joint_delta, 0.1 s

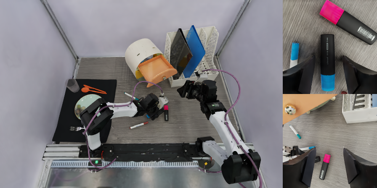R joints 6 55 41 -13 -17 17, 307 -209 193, 81 39 -43, 23 -90 -38, 54. L joints -55 106 59 -2 4 5, 241 -56 18, 31 -57 -76, -88 -48 0, 53. Camera -160 8 963, 50 3 -87, 0 -100 -3

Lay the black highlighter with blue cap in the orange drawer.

R500500500500500500501 L501503499486500501461
